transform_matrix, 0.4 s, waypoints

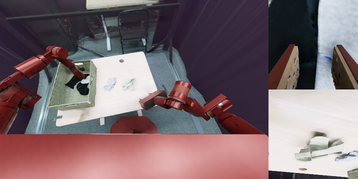R 301 -79 121, 44 27 -86, -53 85 0, 69. L 528 437 30, 2 -17 -98, -74 -66 10, 23. Base. Head 0 64. Camera 80 -1 701, 43 0 -90, 0 -100 0
right matrix: -0.728 -0.526 0.439 0.301 -0.451 0.851 0.270 -0.079 -0.515 -0.002 -0.857 0.121; gripper: 0.069
left matrix: 0.668 -0.744 0.021 0.528 -0.730 -0.661 -0.171 0.437 0.142 0.099 -0.985 0.030; gripper: 0.023
base: 0.000 0.000 0.000
head: 0.000 1.120

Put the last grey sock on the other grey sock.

right matrix: -0.734 -0.522 0.434 0.301 -0.448 0.853 0.270 -0.080 -0.511 0.004 -0.860 0.121
left matrix: 0.668 -0.744 0.027 0.528 -0.730 -0.661 -0.176 0.436 0.149 0.097 -0.984 0.025; gripper: 0.022
head: 0.000 1.115
